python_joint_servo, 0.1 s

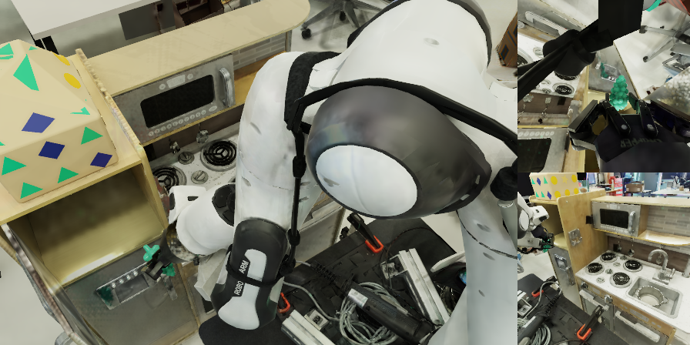R joints 36 25 -4 -147 -12 206 15, 452 332 245, 42 35 -84, -53 84 9, 44. Camera 13 347 1006, 54 -31 -78, -50 -87 0
arm.servo_j([0.629, 0.441, -0.061, -2.566, -0.203, 3.597, 0.256])
arm.gripper.move(0.044)

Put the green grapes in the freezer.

arm.servo_j([0.583, 0.576, 0.001, -2.411, -0.248, 3.654, 0.296])
arm.gripper.move(0.004)
